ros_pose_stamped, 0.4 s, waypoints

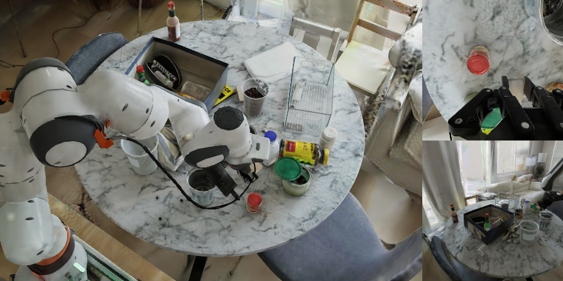R 484 -305 112, 20 -7 -98, 36 93 1, 26. Camera -144 -608 1266, 48 32 -82, 56 -83 0
pose: {position: {x: 0.4841, y: -0.3047, z: 0.1121}, orientation: {x: 0.185, y: 0.977, z: -0.014, w: 0.104}}
gripper: {position: 0.0256}

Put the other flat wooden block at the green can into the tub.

pose: {position: {x: 0.4131, y: -0.2468, z: 0.1956}, orientation: {x: 0.161, y: 0.985, z: -0.006, w: 0.058}}
gripper: {position: 0.0000}
